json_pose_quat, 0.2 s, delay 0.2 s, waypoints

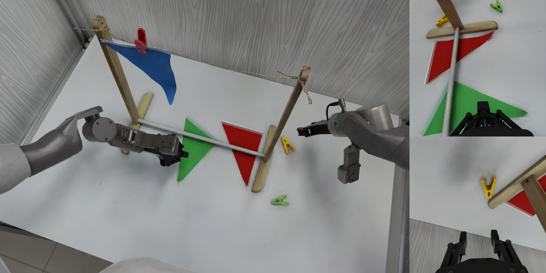R 567 -135 123, 31 30 -90, -64 76 4, 38. L 402 169 71, 23 -73 -64, -97 -12 -21, 0. Camera 134 23 897, 38 13 -92, 31 -95 0
{"right": {"position": [0.567, -0.135, 0.123], "rotation": [0.203, -0.330, 0.917, 0.093], "gripper": 0.038}, "left": {"position": [0.402, 0.169, 0.071], "rotation": [0.201, 0.649, -0.633, 0.372], "gripper": 0.000}}

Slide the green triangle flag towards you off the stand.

{"right": {"position": [0.561, -0.135, 0.097], "rotation": [0.202, -0.350, 0.911, 0.081]}, "left": {"position": [0.407, 0.169, 0.057], "rotation": [0.217, 0.668, -0.622, 0.346]}}
